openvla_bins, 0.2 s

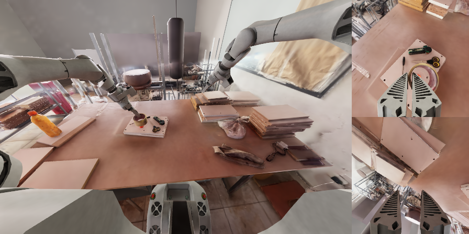R 242 -222 764, -11 22 97, -76 61 -22, 74. L -278 -13 731, 31 58 75, 58 51 -63, 13. Base. Camera 566, 0 -78 -63

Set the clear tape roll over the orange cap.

128 128 128 128 128 128 160 127 134 134 128 129 129 0 128 128 128
